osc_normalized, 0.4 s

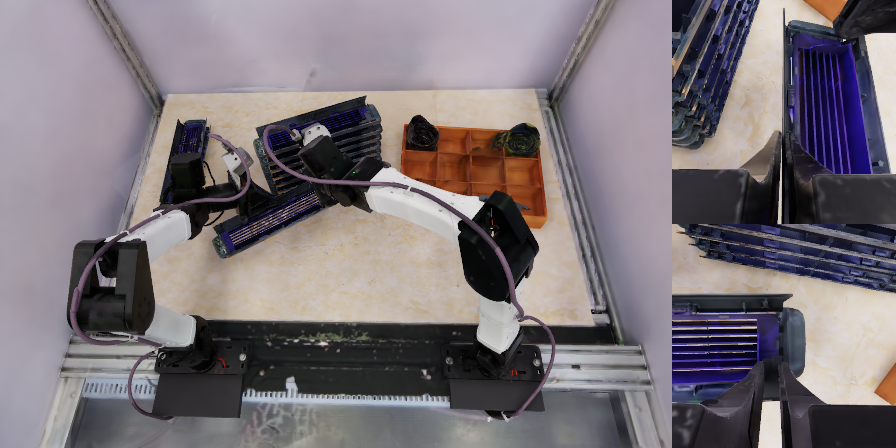R 337 42 149, 62 33 -72, 50 -86 4, 11. L 326 162 131, 42 -86 -30, -83 -50 26, 4. Camera -184 -40 956, 48 6 -88, 3 -100 -6

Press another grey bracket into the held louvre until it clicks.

[0.002, 0.002, -0.019, 0.000, 0.000, 0.000, 0.40, 0.000, 0.000, 0.000, 0.000, 0.000, 0.000, 1.00]
